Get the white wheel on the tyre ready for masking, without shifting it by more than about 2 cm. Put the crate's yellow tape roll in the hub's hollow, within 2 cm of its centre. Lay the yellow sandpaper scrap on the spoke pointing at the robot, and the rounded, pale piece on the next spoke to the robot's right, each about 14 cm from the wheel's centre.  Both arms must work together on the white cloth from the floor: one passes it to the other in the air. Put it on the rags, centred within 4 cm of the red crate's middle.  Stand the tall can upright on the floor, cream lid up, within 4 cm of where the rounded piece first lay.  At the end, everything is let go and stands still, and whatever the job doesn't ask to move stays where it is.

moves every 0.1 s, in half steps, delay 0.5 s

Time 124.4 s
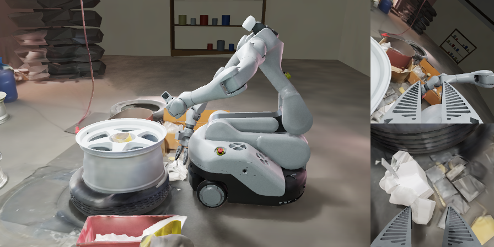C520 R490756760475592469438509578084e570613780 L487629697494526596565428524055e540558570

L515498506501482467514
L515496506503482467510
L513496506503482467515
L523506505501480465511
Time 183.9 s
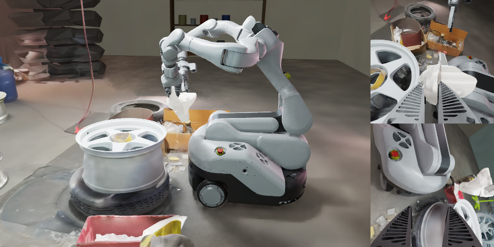C520 R498635764511569429466435432084e549541806 L481603659498581559596485523030e548535567

L500548407497468480490e531522493
L499548413497468480490
L499544427500474484490
L492532432501474490490
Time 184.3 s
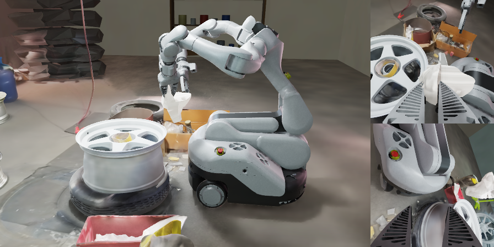C520 R498635764511569429466435432084e549541806 L477603646493581558592483536030e554540565

L490530431503472490490
L489528437503472490490e516510496
L485524438503472492490e516504496
L484526430501470492490
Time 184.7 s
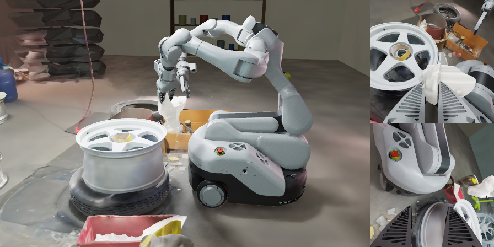C520 R498635764511569429466435432084e549541806 L475607632488582555583478551030e559544564

L484522432501472492490
L480518434501472494490
L476516431501470496490
L479516436501472496490e512498498
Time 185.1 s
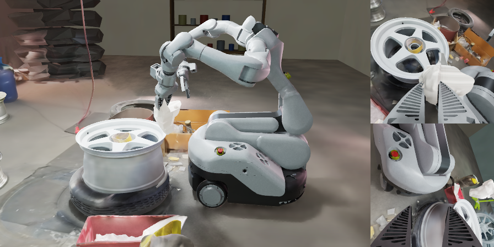C520 R498635764511569429466435432084e549541806 L471610620481582554571474565030e562547563

L479520436501472496490e512490498
L478528431501468496490
L483526442501472496490
L484534444501472496490
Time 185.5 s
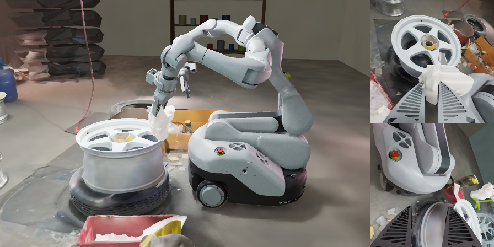C520 R498635764511569429466435432084e549541806 L466613606472582549554471579030e564548562

L475534441502468498490
L483528450502474498490
L481530452502474500490
L470536450502468502490
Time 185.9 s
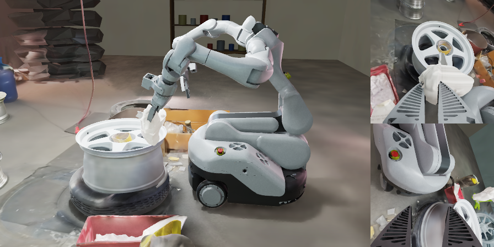C520 R498635764511569429466435432084e549541806 L461615596464582545540470587030e566548562

L478528461502476500490
L475528465504474501490
L464536459503466504490
L473528470503476504490e510516499
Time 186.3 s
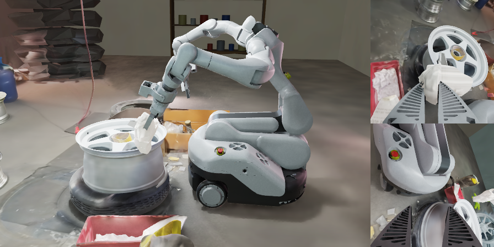C520 R498635764511569429466435432084e549541806 L456621587456581538523469592030e567550562

L472526472505476505490e512504498
L471548456502468502490
L481542464502476500490
L475534467503476504490
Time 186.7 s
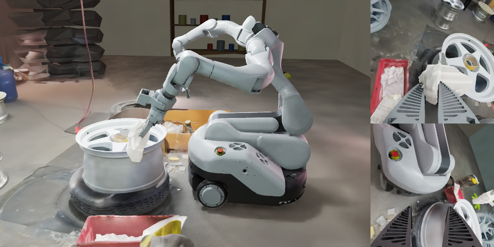C520 R498635764511569429466435432084e549541806 L450628579448581528503469595030e568555561

L464536461503468506490
L476530475503476504490
L474528476503476504490
L467540466505466505490
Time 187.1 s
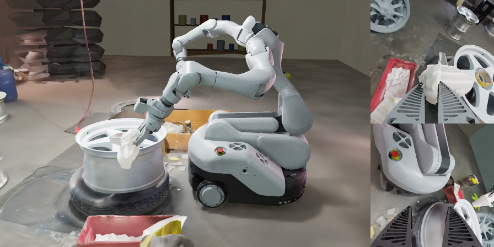C520 R498635764511569429466435432084e549541806 L444634573442579521488467593030e570560561

L464546463507462505490
L465542469509462505490
L468540472511462504490
L470540478511462504490
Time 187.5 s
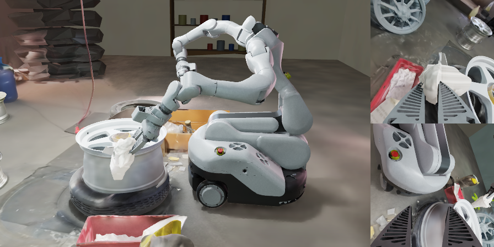C520 R498635764511569429466435432084e549541806 L438640566437577509471465589030e570567562

L477540483513462504490
L480540487515462504490
L482542490514462502490
L482542490514462502490e477532522
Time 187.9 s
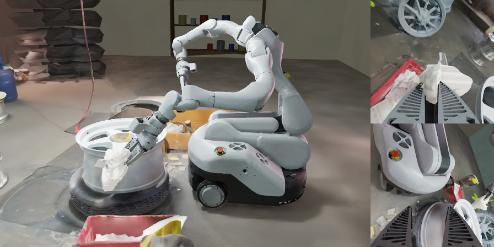C520 R498635764511569429466435432084e549541806 L432650559435576495449461576029e569576564

L484542486515462504490e475526520
L487540480515462504490
L488540486514466502490
L488534490512472500490
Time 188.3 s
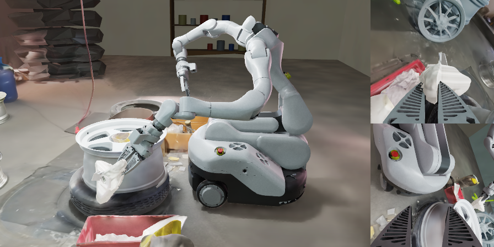C520 R498635764511569429466435432084e549541806 L428660555437576483429454553029e566586569

L489526494508476501490
L492516497504486501490
L492514499504490501490e484492500
L495516495504488501490e482488499
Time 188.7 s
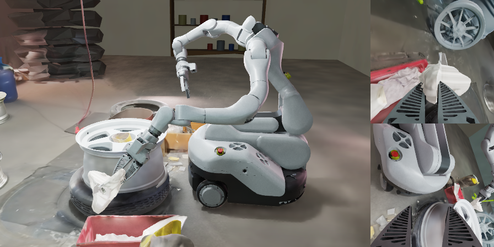C520 R498635764511569429466435432084e549541806 L426668552442577475419449529029e561592573

L494506487502488502490
L493508493502490502490
L493512497504492499490
L496514499504492499490
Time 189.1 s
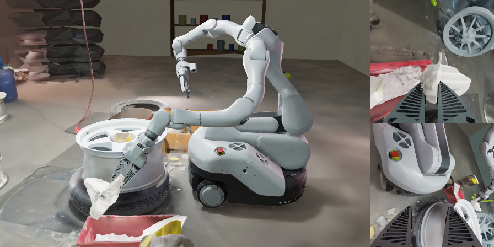C520 R498635764511569429466435432084e549541806 L424673551444578472417447518029e557595576

L496510499504490499490
L498510500502494500490e486490500
L496504501e491488495
L497496490
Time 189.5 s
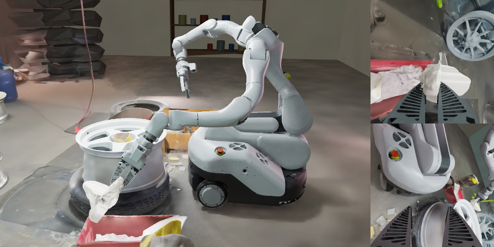C520 R498635764511569429466435432084e549541806 L423674549446579470416446511029e554594577

L499498496
hold
hold
hold
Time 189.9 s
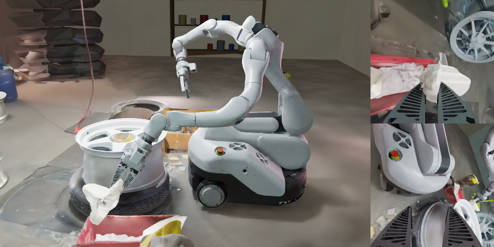C520 R498635764511569429466435432084e549541806 L423676550447579469416447507029e553594577

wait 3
L502530500
L506558499
L512574500499498496490
L512572500
L514562502501500496490
L523556503501500492490e486498504
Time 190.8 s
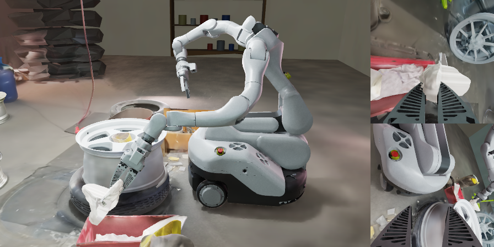C520 R498635764511569429466435432084e549541806 L423677549446578469416446508029e552594578

L529542506501502490490e492494499
L532526495499500490490
L542524498498498486490
L547526503500500484490
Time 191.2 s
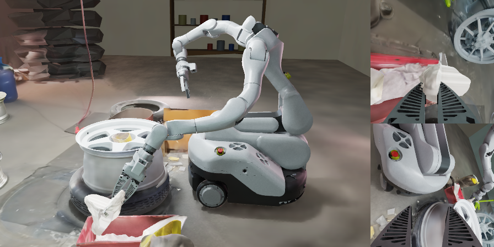C520 R498635764511569429466435432084e549541806 L426691548449580468415448507028e550596580

L543522502500500486490
L541524504500502486490
L540524508500502486490
L537524507500502486490e493486493
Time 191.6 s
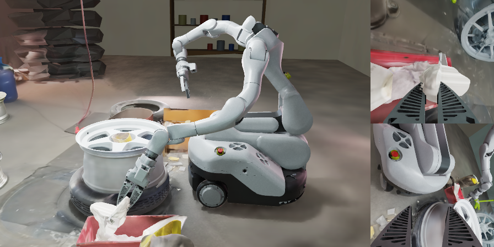C520 R498635764511569429466435432084e549541806 L433698549456584468411456507028e550596580

L535524507498500486490e489484494
L527512494496498488490
L524510497499500490490
L524514500501500492490
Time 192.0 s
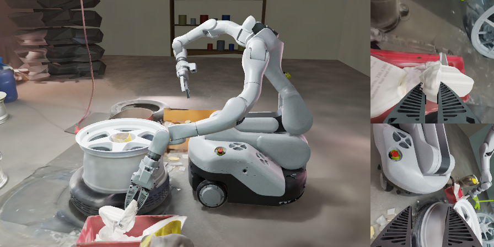C520 R498635764511569429466435432084e549541806 L439702549463587467407463507028e550596580

L517512504501500494490
L517512504501500494490
L515512504501500492490e486486498
L515512504501500494490e484484498
